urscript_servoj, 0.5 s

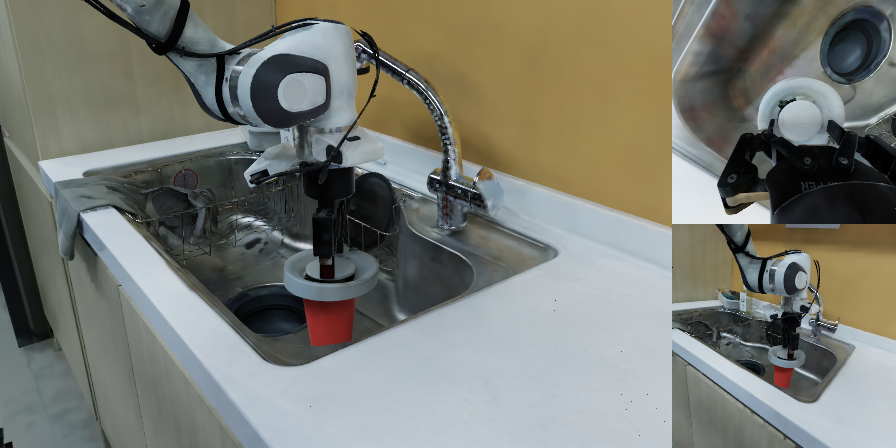R joints 25 36 -19 -102 10 136 47, 649 82 260, 0 -6 -100, 71 70 -4, 88. Camera 183 -538 663, 56 73 -40, 79 -61 0
servoj([0.4420, 0.6258, -0.3340, -1.7874, 0.1724, 2.3708, 0.8205])
rq_move(1)

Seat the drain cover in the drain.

servoj([0.4359, 0.6322, -0.3247, -1.8103, 0.1825, 2.4029, 0.8062])
rq_move(0)
